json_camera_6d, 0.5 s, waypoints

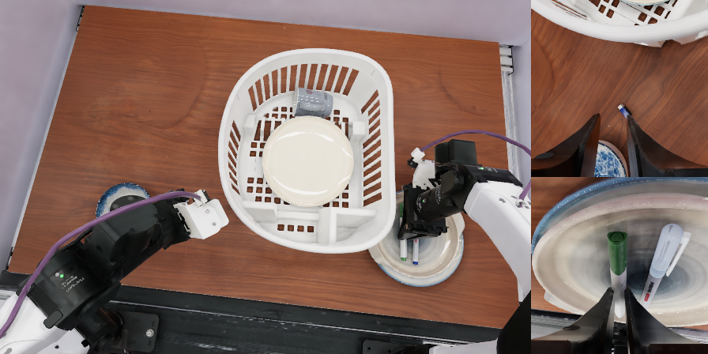R 301 120 744, -13 31 94, 99 14 9, 12. L -147 49 632, 48 -40 78, 45 88 17, 28. Camera 778, 0 -26 -96
{"right": {"position": [0.301, 0.120, 0.744], "rotation": [0.100, -0.941, 0.324, 0.986, 0.137, 0.091], "gripper": 0.012}, "left": {"position": [-0.147, 0.049, 0.632], "rotation": [0.754, -0.269, -0.599, 0.449, 0.877, 0.172], "gripper": 0.028}}

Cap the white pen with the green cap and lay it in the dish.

{"right": {"position": [0.304, 0.118, 0.745], "rotation": [0.109, -0.943, 0.314, 0.988, 0.137, 0.069], "gripper": 0.000}, "left": {"position": [-0.151, 0.051, 0.633], "rotation": [0.764, -0.278, -0.583, 0.453, 0.874, 0.177], "gripper": 0.028}}
